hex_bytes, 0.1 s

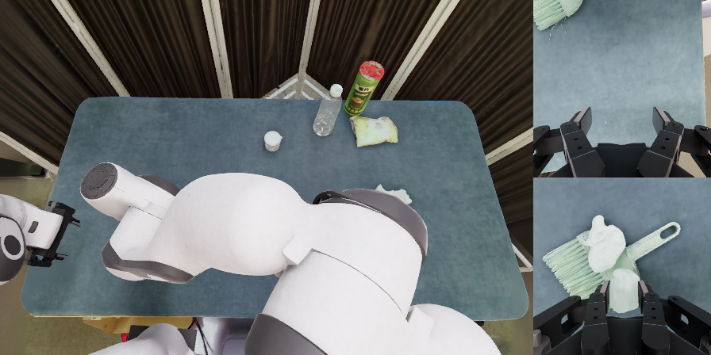R -277 788 179, 1 100 0, -27 0 -96, 30. L -471 706 122, 0 100 0, -18 0 -98, 68. Camera 851, 1 93 37, 100 -1 0

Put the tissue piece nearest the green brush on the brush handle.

7FE7FF831800800800FEC800800800800800800324
